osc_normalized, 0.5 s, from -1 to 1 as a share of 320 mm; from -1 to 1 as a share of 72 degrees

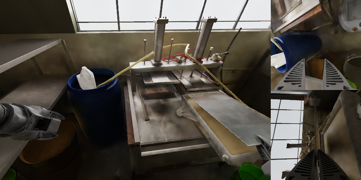R 336 -567 213, 96 -29 -7, -7 1 -100, 9. L 340 357 309, 51 7 -86, -86 13 -50, 59. Base. Camera 54 25 712, 81 0 -59, 0 -100 0

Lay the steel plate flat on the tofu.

[0.034, 0.004, -0.048, 0.000, 0.000, 0.003, 1.00, 0.000, 0.000, 0.000, 0.000, 0.000, 0.000, 0.00, 0.000, 0.000, 0.000]
